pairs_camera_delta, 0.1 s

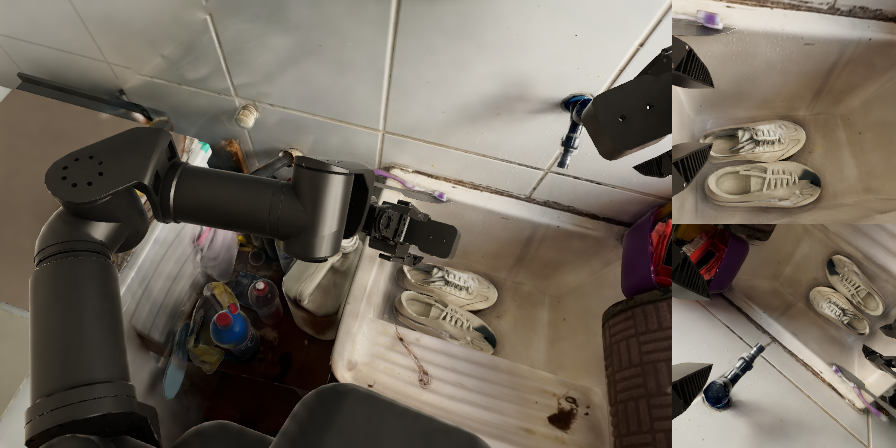R 336 -94 484, 15 17 97, -38 -90 21, 52. L 158 35 806, 53 21 82, -33 94 -3, 47. Camera 751, 0 -45 -89

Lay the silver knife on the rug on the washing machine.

R: position x=+0 y=+0 z=+0 rotation rx=+0.1 ry=+0.1 rz=+0.0 grip=+1 | L: position x=-24 y=-31 z=-24 rotation rx=+4.9 ry=+4.3 rz=+0.0 grip=-15
